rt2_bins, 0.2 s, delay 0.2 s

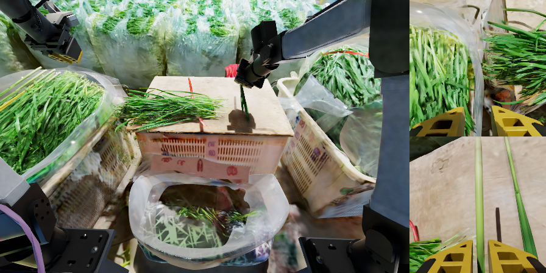R 545 -119 109, 69 26 -67, -6 -91 -41, 8. L 429 406 225, 45 -8 -89, -9 -100 5, 18. Camera -73 -1 404, 72 2 -69, 4 -100 0

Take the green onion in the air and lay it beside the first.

0 140 119 119 125 129 127 238 126 145 126 132 126 128 205
